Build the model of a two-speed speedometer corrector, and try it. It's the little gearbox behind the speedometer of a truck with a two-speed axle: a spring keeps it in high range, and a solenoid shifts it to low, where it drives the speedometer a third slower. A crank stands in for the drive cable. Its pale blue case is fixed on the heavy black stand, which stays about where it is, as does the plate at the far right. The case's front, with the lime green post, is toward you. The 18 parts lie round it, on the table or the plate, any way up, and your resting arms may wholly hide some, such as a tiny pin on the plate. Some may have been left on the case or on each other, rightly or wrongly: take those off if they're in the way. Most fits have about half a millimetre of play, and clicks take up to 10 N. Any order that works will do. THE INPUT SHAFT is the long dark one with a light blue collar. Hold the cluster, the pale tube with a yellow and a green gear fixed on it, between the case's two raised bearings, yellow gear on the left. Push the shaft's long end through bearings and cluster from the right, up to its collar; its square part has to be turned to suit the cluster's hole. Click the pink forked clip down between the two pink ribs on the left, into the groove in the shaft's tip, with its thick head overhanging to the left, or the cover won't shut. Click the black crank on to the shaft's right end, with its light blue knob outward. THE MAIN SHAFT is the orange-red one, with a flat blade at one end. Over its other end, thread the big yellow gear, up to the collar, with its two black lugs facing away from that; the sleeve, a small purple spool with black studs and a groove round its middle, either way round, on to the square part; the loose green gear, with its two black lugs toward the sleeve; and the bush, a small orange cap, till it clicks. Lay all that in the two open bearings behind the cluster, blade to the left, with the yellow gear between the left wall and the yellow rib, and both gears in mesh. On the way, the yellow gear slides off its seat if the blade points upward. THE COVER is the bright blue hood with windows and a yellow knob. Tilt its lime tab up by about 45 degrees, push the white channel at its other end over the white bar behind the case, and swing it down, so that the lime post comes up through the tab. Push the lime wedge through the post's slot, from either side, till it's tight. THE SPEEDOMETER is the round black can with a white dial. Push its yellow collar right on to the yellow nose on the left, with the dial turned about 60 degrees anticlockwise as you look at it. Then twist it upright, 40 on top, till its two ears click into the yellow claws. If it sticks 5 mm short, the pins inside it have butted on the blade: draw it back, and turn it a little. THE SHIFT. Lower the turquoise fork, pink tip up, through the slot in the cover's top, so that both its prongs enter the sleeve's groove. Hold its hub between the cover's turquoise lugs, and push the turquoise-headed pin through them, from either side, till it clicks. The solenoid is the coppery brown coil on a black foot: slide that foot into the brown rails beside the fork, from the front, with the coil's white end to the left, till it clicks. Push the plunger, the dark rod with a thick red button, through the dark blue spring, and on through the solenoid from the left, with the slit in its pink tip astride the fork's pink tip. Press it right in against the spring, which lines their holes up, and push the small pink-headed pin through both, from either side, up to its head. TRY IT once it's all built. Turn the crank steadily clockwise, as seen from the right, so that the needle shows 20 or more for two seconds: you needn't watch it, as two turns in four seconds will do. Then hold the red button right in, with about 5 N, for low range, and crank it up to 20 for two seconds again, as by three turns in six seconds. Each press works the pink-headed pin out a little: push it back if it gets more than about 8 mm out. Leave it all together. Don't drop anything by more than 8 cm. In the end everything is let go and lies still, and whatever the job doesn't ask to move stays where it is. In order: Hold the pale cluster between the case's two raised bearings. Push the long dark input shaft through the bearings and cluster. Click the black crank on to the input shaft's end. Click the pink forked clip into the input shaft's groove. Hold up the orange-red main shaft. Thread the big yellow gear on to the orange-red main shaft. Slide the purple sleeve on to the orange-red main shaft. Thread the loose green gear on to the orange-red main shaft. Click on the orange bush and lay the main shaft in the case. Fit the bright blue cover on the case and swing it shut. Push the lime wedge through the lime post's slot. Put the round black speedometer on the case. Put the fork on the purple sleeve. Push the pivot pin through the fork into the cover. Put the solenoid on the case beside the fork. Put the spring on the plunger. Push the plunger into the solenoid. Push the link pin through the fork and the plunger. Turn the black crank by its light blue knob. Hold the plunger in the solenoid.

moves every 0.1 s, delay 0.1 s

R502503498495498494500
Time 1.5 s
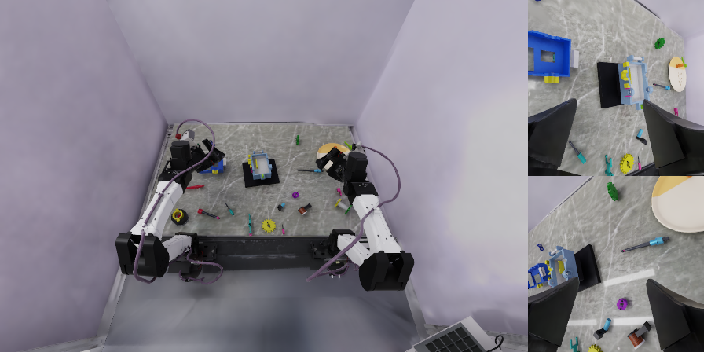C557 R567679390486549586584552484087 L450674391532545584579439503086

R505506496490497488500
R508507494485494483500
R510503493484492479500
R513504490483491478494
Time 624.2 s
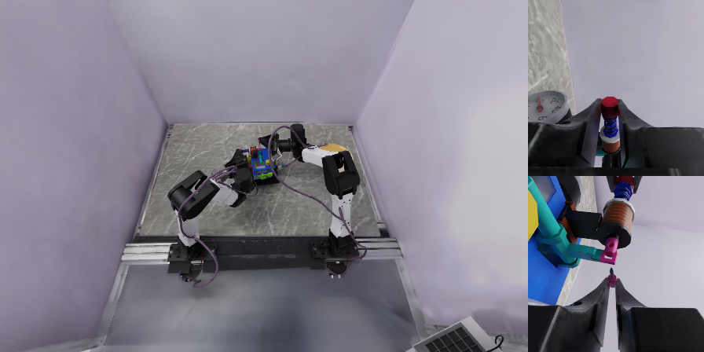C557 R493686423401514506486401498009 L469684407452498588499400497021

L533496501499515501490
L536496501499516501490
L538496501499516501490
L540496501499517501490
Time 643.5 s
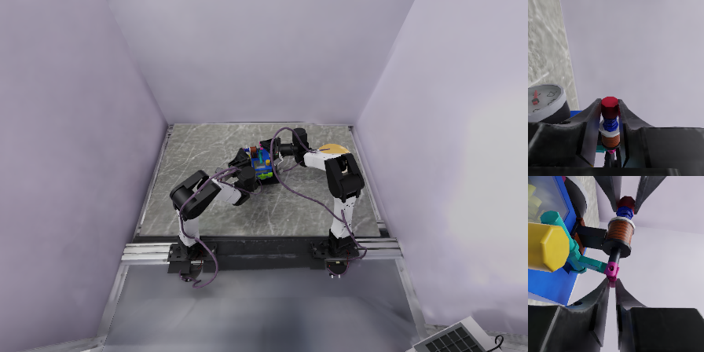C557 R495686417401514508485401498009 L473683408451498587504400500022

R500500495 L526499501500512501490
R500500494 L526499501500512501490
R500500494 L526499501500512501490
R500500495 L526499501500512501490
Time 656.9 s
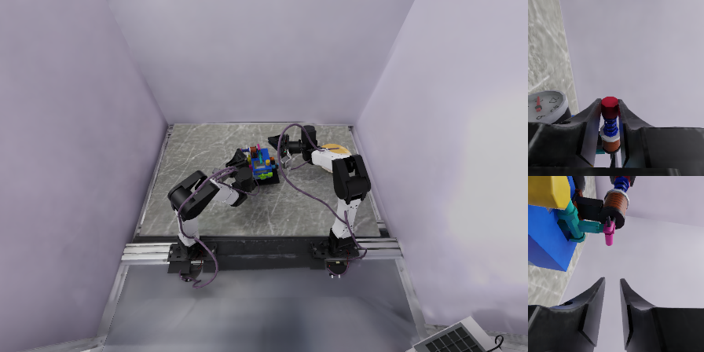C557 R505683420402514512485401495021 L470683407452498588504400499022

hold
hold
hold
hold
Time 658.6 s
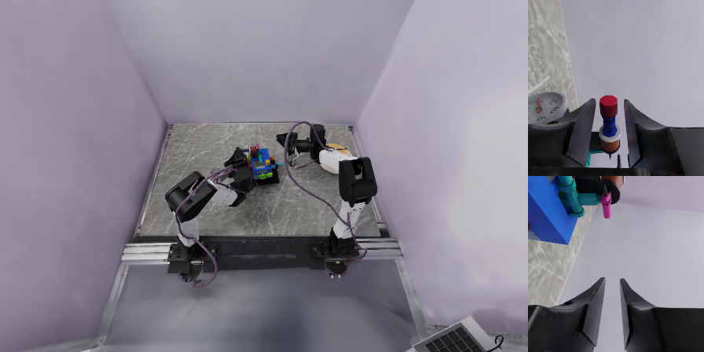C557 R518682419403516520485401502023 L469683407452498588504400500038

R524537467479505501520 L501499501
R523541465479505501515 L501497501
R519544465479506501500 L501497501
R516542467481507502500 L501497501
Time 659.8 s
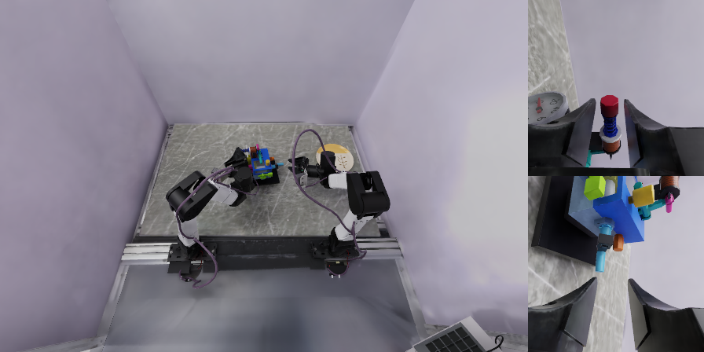C557 R529703401407523530491409540041 L469683407452498588504400500038

R493524499491503501500
R492526500491502500500
R492527499491502500500
R492526500492502500500
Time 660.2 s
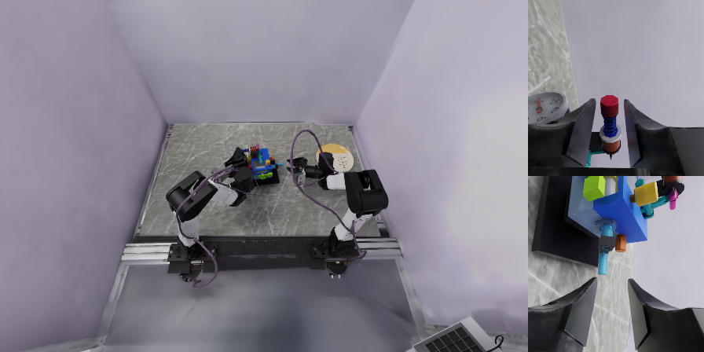C557 R528705401408523530492410543041 L469683407452498588504400500038

R492524501493502500500
R493523500493502500500
R495520499494501500500
R497517499495501500500
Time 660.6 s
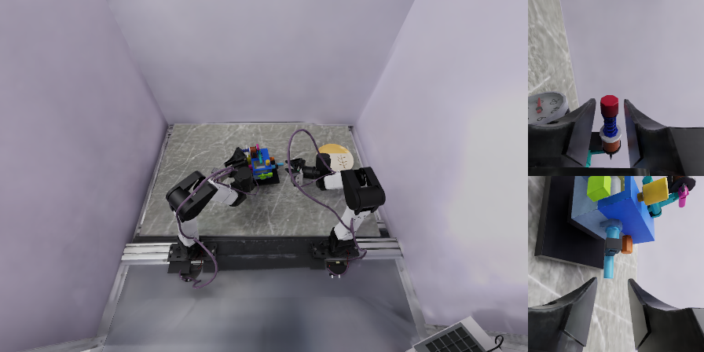C557 R526707402408524531493411545041 L469683407452498588504400500038

R497516498495501500500
R497517498495500500500
R497517497495500499500
R498516496495500499500
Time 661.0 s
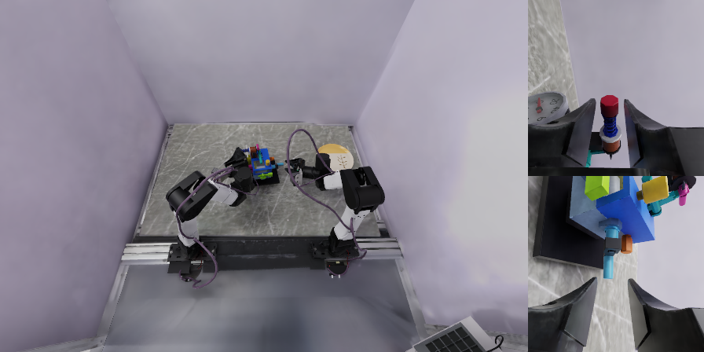C557 R526709402408524531493412547041 L469683407452498588504400500038

R499509497
R500504497
R500504498
R500504498
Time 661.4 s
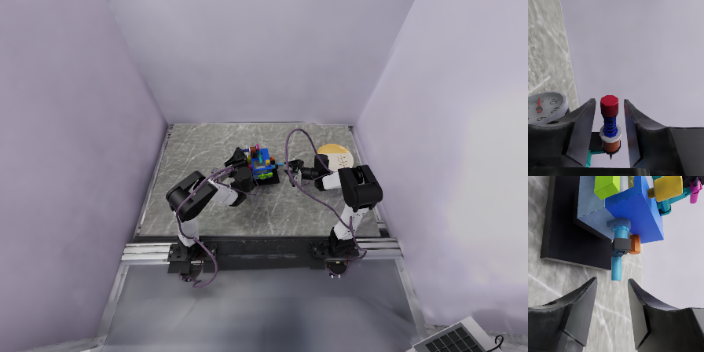C557 R525710402408525531493413548041 L469683407452498588504400500038

R500503498
R500502498
hold
hold
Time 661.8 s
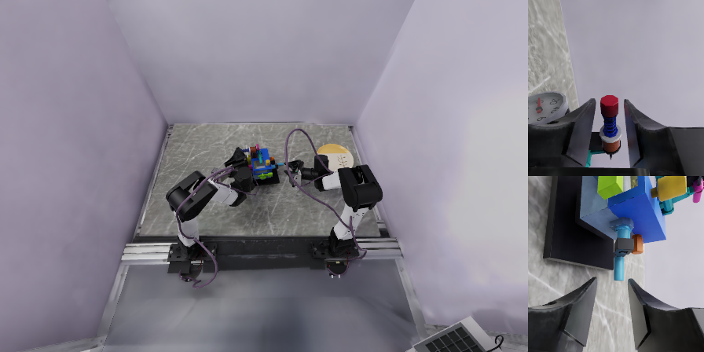C557 R525711402408525531492413549041 L469682407452498588504400500038

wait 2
R496498505
R492496510501499499500
R492495511
R491496514
R492497514
R492500513
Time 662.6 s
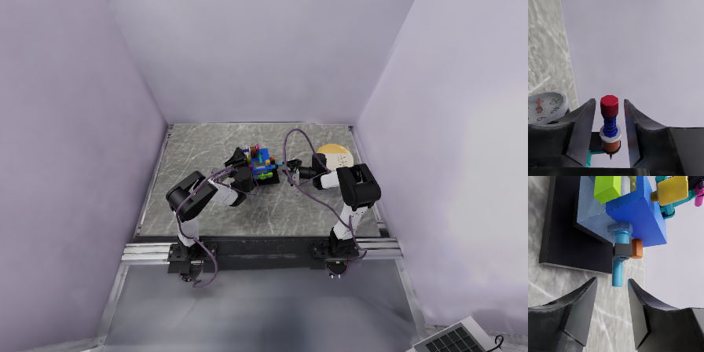C557 R523711403408526529491414550041 L469682407452498588504400500038

R494499511
R494496512
R494494514503501501500
R492493515504500501500
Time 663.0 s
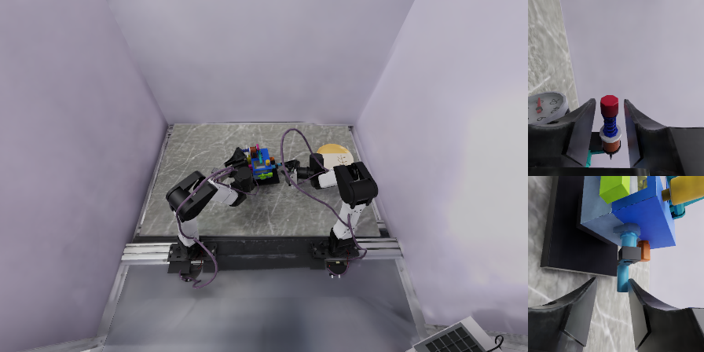C557 R521714404408528529490415552041 L469682407452498588504400500038

R492493515504500501500
R494492513504500501500
R496490512504501501500
R498490510504501501500
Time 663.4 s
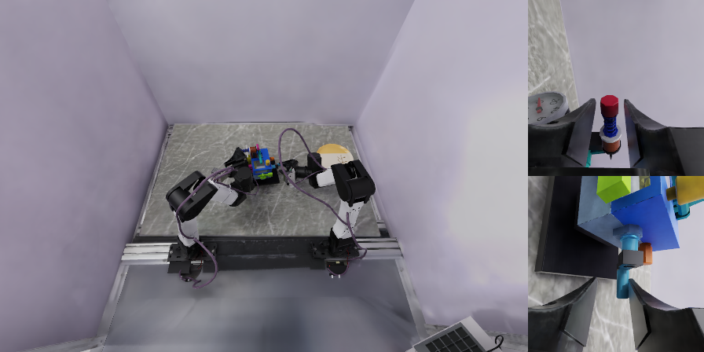C557 R519715405408528528490415552041 L469683407452498588504400500038

R498489510504501501500
R498489510505500501500
R498489509505500501500
R498490508504500501500
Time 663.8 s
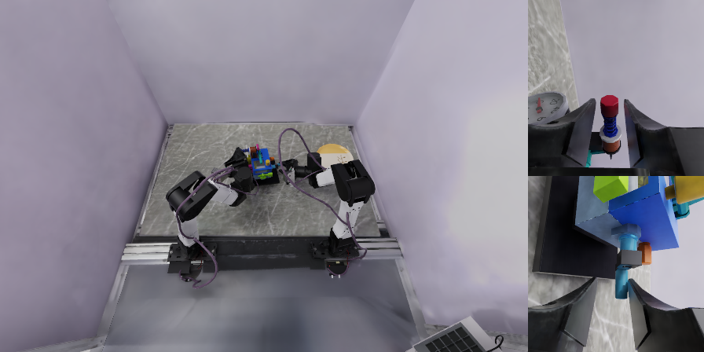C557 R519714406408528529490414551041 L469683407452498588504400500038

R499494505
R500498502
hold
hold
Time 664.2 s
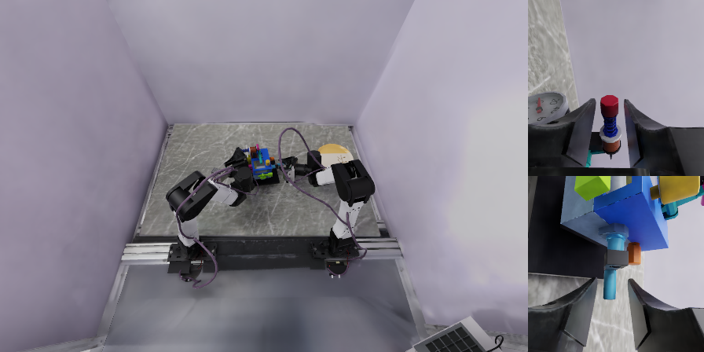C557 R519712408408526530491413549041 L469683407452498588504400500038

hold
R500501500500500500460
R500501500500500500460
R500501500500500500472
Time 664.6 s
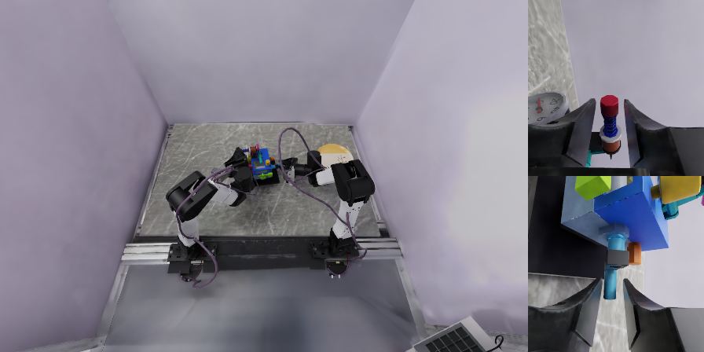C557 R519712408408526530491413549014 L469683407452498588504400500038

R500500500500500500487
R500500500500500500487
R500500500500500500487
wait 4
R502506490
R503512481
R505509470
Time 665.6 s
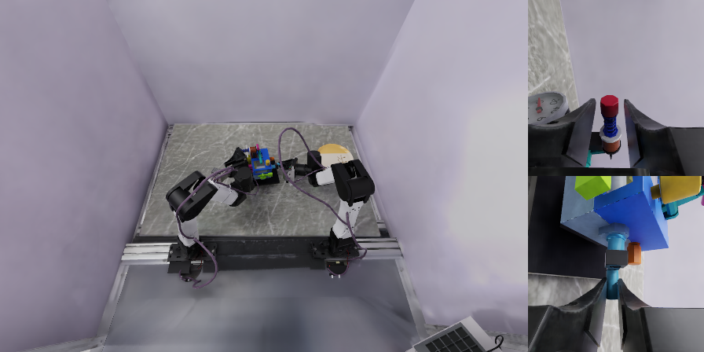C557 R519713407408526530491413548014 L469682407452498588504400500038

R505503463
R504486467
R504475471
R502467485
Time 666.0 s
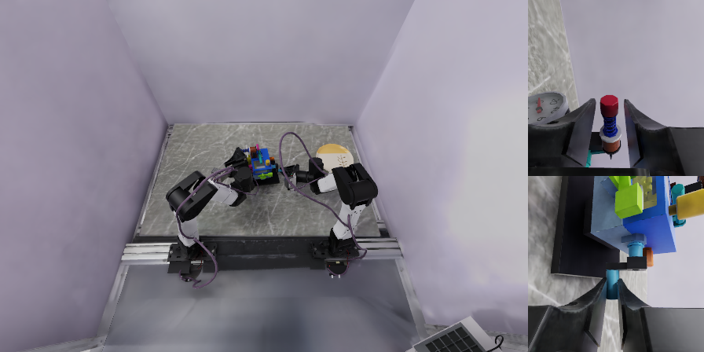C557 R521712397408527530491414550014 L469682407452498588504400500038

R500461496
R499463512
R497465524
R496472535505500501490
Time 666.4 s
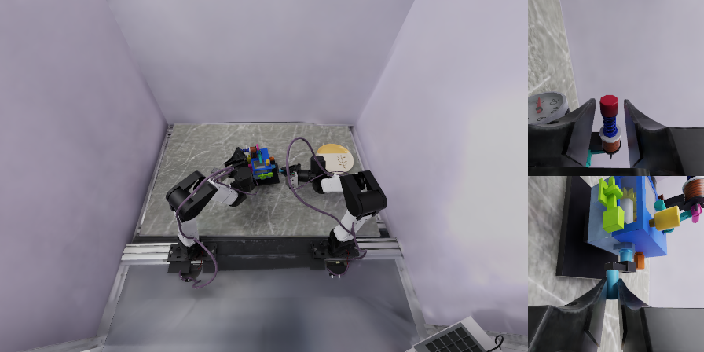C557 R521709396409531527489419557014 L469682407452498588504400500038

R493473544510500502490
R492480548516500503490
R492481547521500504490
R494483533523499505490
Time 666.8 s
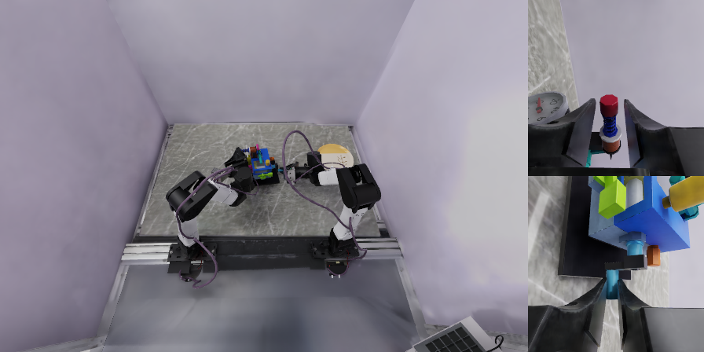C557 R520714403410535526489423563014 L469682407452498588504400500038

R496493516520498504490
R499502495514498503490
R502513479508498501490
R506509470504500500490
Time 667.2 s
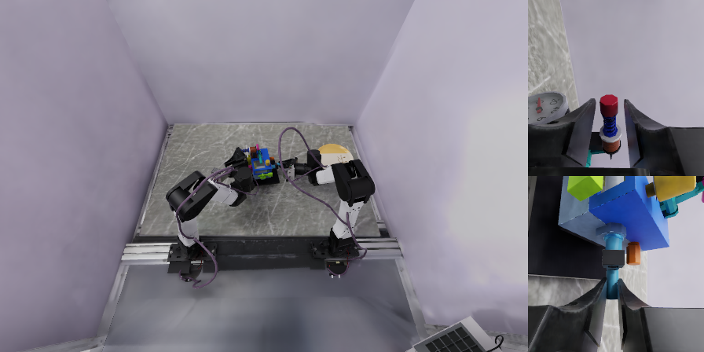C557 R519714405408526529492414551014 L469682407452498588504400500038

R505499466504500499490
R505485469
R504474472
R502466485
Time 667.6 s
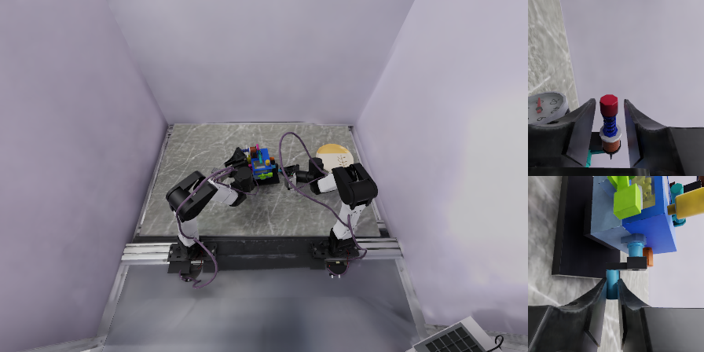C557 R521713398408527530492414550014 L469682407452498588504400500038

R501461496
R499463512
R497465525503500501490
R496474535505500501490
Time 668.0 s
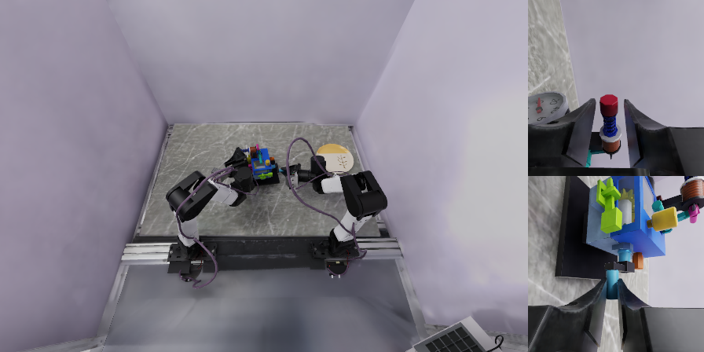C557 R521709396409531526490420559014 L469682407452498588504400500038

R494476545510500501490
R493482549516500502490
R492481548521500503490
R494484533523499504490
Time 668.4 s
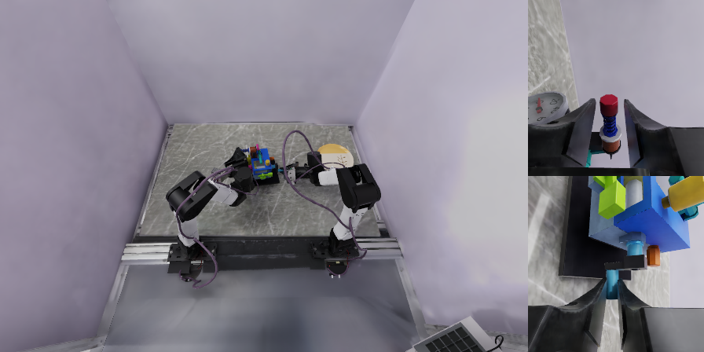C557 R520714403410535525489424564014 L469682407452498588504400500038

R497493517521498504490
R499501495515498503490
R501512479508499501490
R505509470505500499490
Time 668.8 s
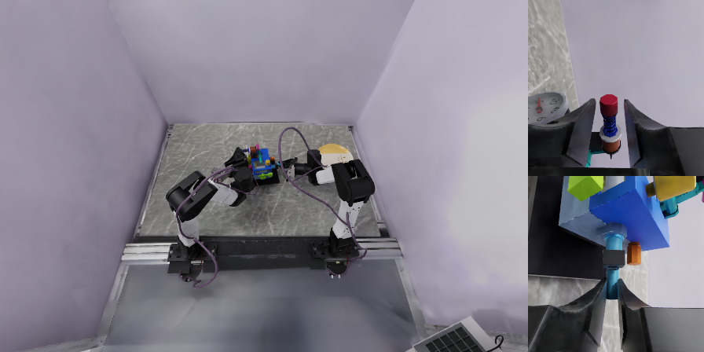C557 R519714406408526529492415552014 L469682407452498588504400500038

R505499467504500499490
R505485469
R504474472
R502466485
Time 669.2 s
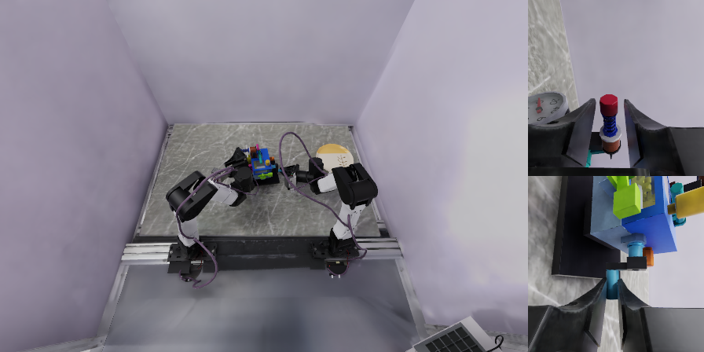C557 R521713398408527530491414551014 L469682407452498588504400500038

R500461496
R499463512
R497465525504500500490
R496473535506500501490
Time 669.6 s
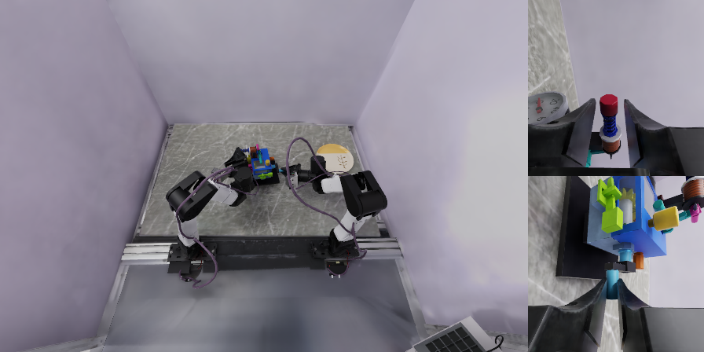C557 R521709396409531527490419557014 L469682407452498588504400500038

R494474544511500502490
R493470543516500503490
R493468541521499503490
R494468533522499504490
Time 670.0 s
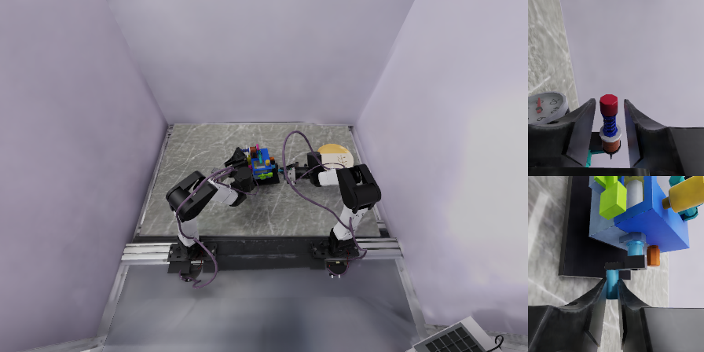C557 R520714401410536525488425565014 L469682407452498588504400500038

R494471530522498504490
R495471525521498504490
R496476517518498504490
R498484508514498503490
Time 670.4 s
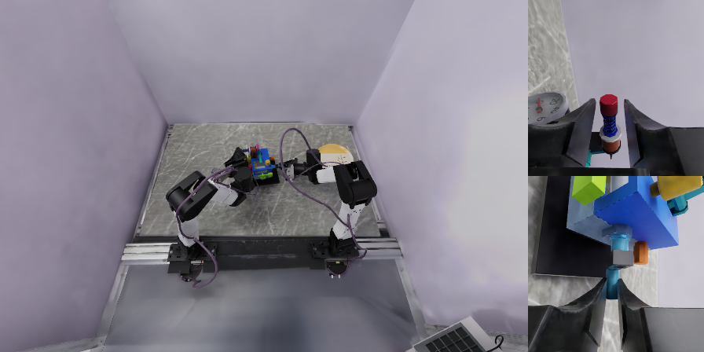C557 R519712407410531529490418557014 L469682407452498588504400500038

R498490503511497503490
R499497499507497502490
R500504496505498501490
R501507495504499500490
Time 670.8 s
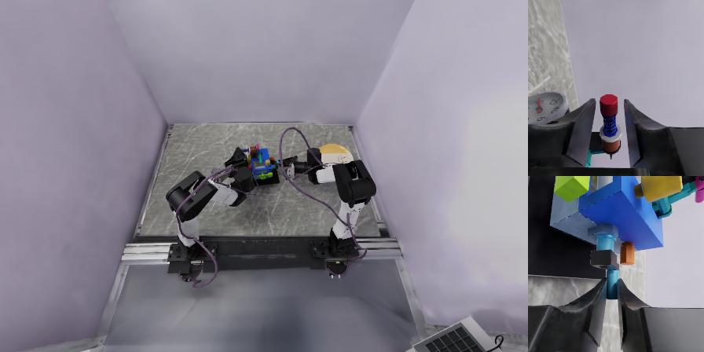C557 R518710409408527530492415552014 L469682407452498588504400500038

R501508495503499500490
R501507496
R502506496
R502505496
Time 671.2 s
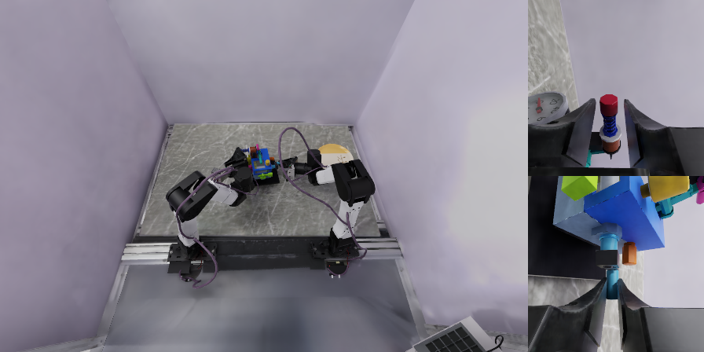C557 R518711409408525530492414550014 L469682407452498588504400500038

R503505497
R502505497
R502506496
R502505496
R502505497
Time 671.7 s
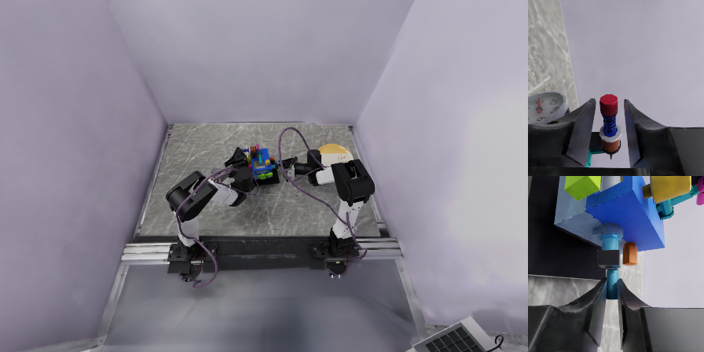C557 R519712408408526529492413549014 L469682407452498588504400500038

R501502499
hold
hold
L500500500500500500462
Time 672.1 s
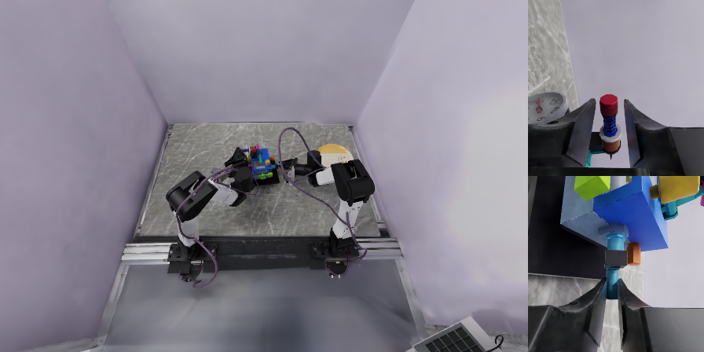C557 R519712408408526529491413549014 L469682407452498588504400500032

L500500500500500500462
L500500500500500500474
L500500500500500500479
L500500500500500500479
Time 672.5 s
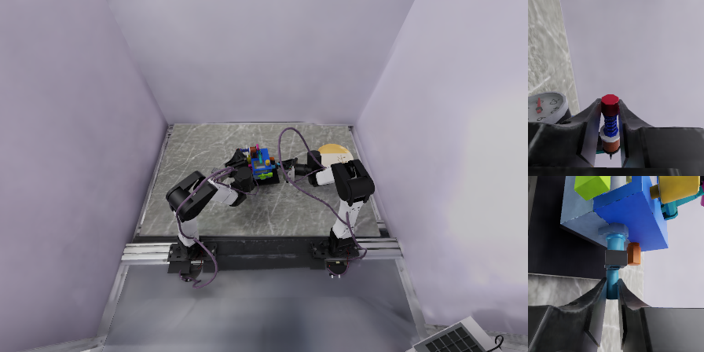C557 R519712408408526529491413549014 L469682407452498588504400500021

L500500500500500500479
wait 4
L504500500500501500490
L508500500500503500490
L511500501500504500490
L514500501500504500490
L517500502500505501490
L520500502500506501490
L522500503500508500490
L524501503500508500490
L525501503500509500490
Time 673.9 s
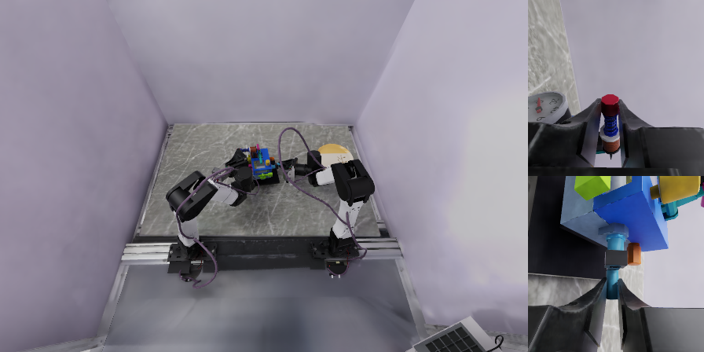C557 R519712408408526529491413549014 L470682407451498587505400501021

L528501504500510500490
L531501504500511500490
L531501504500511500490
L531501504500512499490
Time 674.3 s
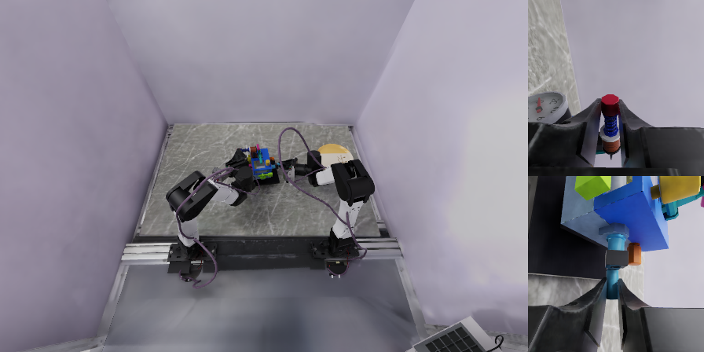C557 R519712408408526529491413549014 L470682407451498587505400501022

L531501504501512499490
L531501504501512499490
L531501504501512499490
L531501504501512499490
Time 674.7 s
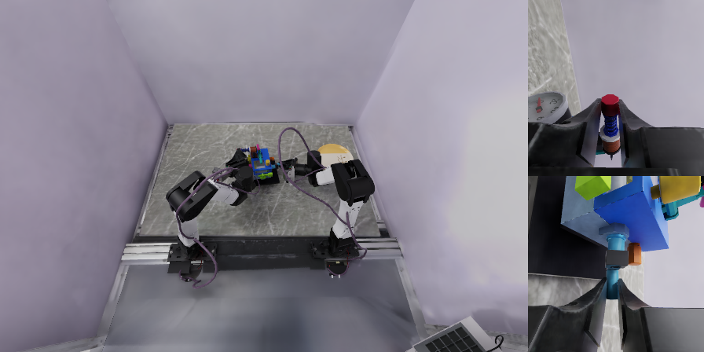C557 R519712408408526529491413549014 L470682407450499587505400501021

L531501504501512499490
L531501504501512499490
L531501504501512499490
L532502504501513500490
L533503504500513500490
L533504503500513500490
L534504503500514501490
L535505503499514501490
L536506503499514501490
L537507502499515501490
L537508502498515502490
L538509502498515502490
L539510502498516502490
L539510502498516502490
L539510502498516502490
L539510502498516502490
L539510502498516502490
L539510502498516502490
L539510502498516502490
L539510502498516502490
L539510502498516502490
L539510502498516502490
L539510502498516502490
L538510502498516502490
L538510502498516502490
L539509501498516502490
L540508501499517501490
L541507501499517500490
L541507501500517500490
L542506501500518499490
L542505501500518499490
L543504500501518498490
L543504500501518498490
L543504500501518498490
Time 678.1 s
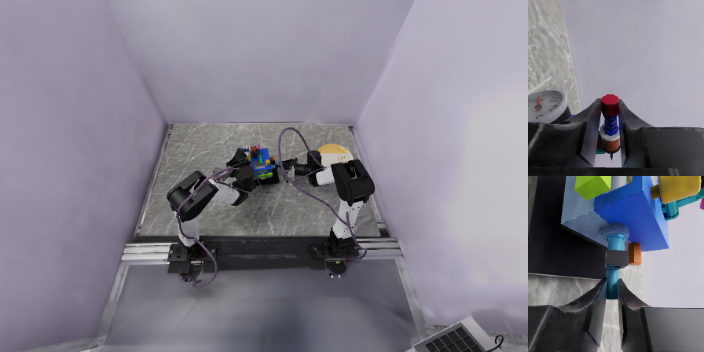C557 R519712408408526529491413549014 L471682408451499587505400501022

L542504500501518498490
L542504500501518498490
L542504500501518498490
L542504500501518498490
L542504500501518498490
L541504500501518498490
L541504500501518498490
L543504500501518498490
L544504500501518498490
L545504501501518498490
L546504501501518498490
L546503501501518498490
L546503501501517498490
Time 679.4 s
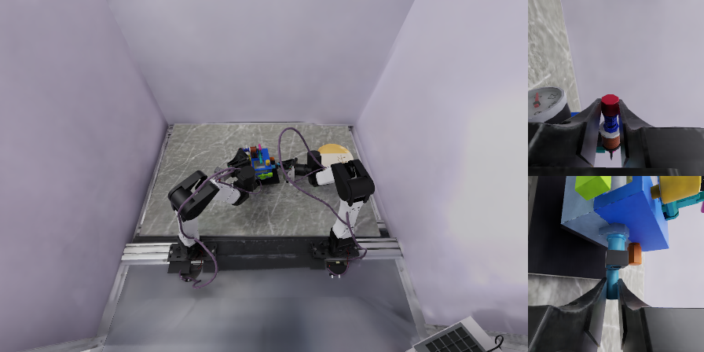C557 R519712408408526529491413549014 L472682408451499587505400501022

L545503500501517498490
L545503500501517498490
L543503500501517498490
L543503500501517498490
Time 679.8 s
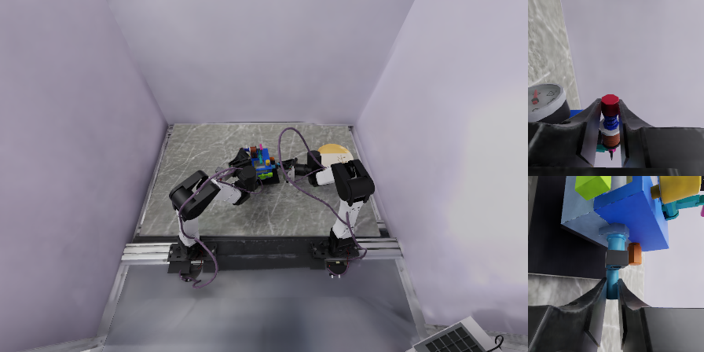C557 R519712408408526529491413549014 L473682408451499587505400501022

L543503500501517498490
L543503500501517498490
L543503500501517498490
L543503500501517498490
L543503500501517498490
L543503500501517498490
R501506490 L541503500501517498490
R502511480 L540504501501516498490
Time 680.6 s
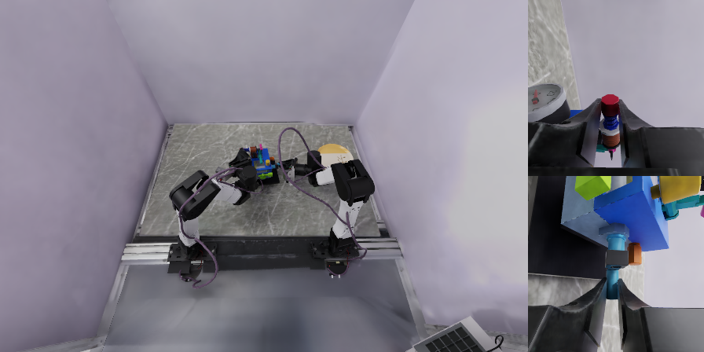C557 R519713407408526529491414549014 L473682408451499587505400501022

R503507471 L538504501501516498490
R504497469 L537504501501515498490
R504484473 L535504501501514499490
R503474477 L534504501501514499490
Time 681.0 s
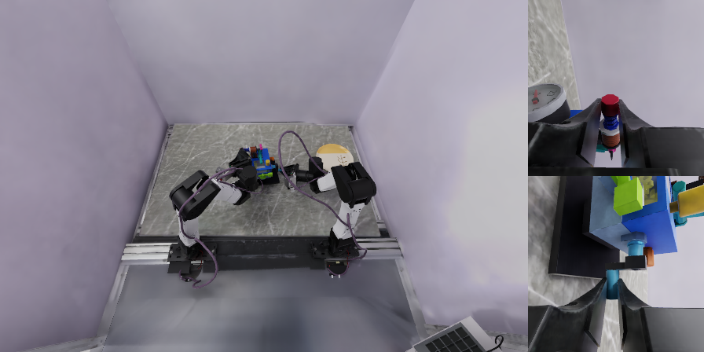C557 R521713398408526530491413549014 L473682408451499587505400501022

R501468490 L532504501501513499490
R499463500 L531504502501513499490
R497467514 L531504501501513499490
R496469526 L531504501501513499490
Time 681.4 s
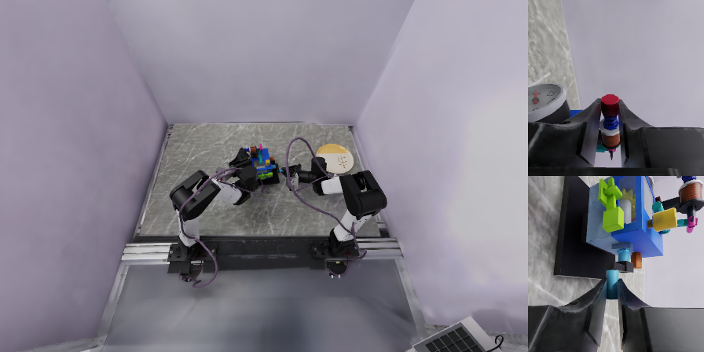C557 R521707396408527529491415551014 L473682408451499587505400501022

R495478536503500500490 L531504501501513499490
R493480545508501501490 L531504501501513499490
R492488550514501501490 L532504501501513499490
R492487553520502502490 L531504502500513499490
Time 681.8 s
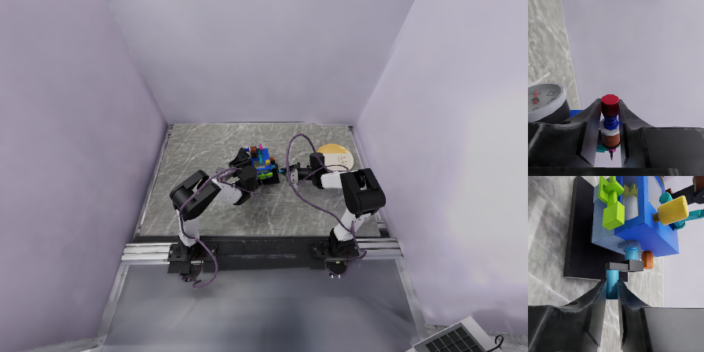C557 R520713398409534523488425565014 L473683408450499587504400501022

R494486541523502503490 L531504502500513499490
R495492525521500503490 L531504502500513500490
R498497504517499502490 L531504502500513499490
R501504488512499501490 L531504502500513499490
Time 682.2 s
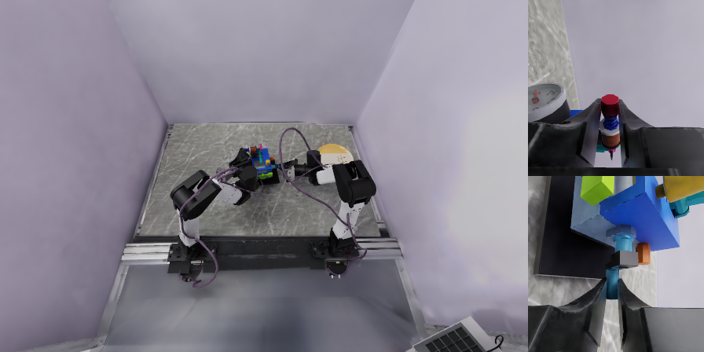C557 R519714405408528528491416554014 L473683408450499587504400501022

R503502476508500500490 L531504502500513499490
R504495472506500500490 L531504502500513500490
R504484474503501500490 L531504502500513500490
R503474477 L531504502500513499490
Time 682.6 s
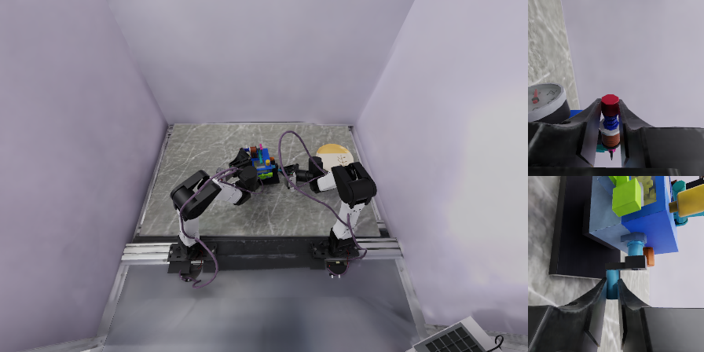C557 R521714399408526529491414550014 L473683408450499586504400501022

R501468490 L531504502500514499490
R499463500 L530504502500514499490
R497466514 L530504502500514500490
R496468526 L530504502500514500490
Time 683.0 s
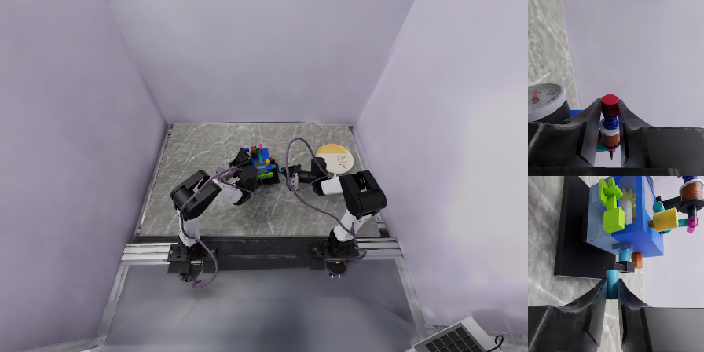C557 R521707396408528529491415552014 L473683408450499586504400501022

R494475536504500500490 L530504502500514500490
R493477545509500501490 L530504502500514499490
R491484549514500502490 L530504502500514499490
R491484551520500503490 L530504502500514500490
